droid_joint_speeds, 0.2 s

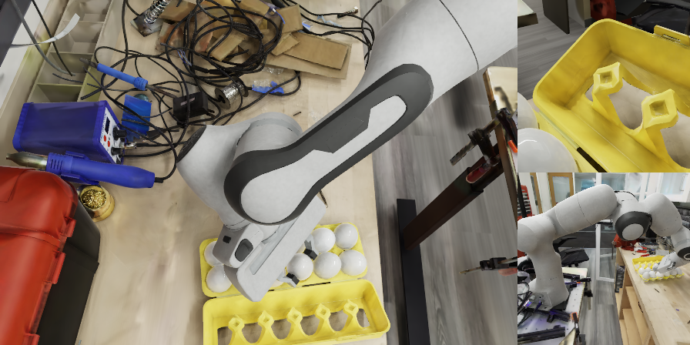R joints -8 65 28 -67 9 92 -91, 599 213 64, -63 42 -65, 56 83 -1, 44. Camera 666 364 711, 2 -45 -89, -100 -6 1

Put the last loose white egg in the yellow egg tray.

[0.01, 0.00, -0.02, 0.00, 0.01, 0.00, 0.00, 0.48]
